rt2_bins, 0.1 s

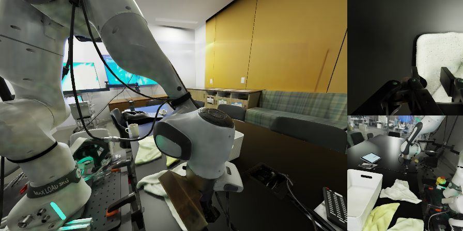R 408 -226 101, -3 17 -99, -18 97 17, 35. Camera 266 -441 509, 36 88 -30, 92 -39 -6

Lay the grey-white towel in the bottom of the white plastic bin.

0 128 128 127 128 128 128 154
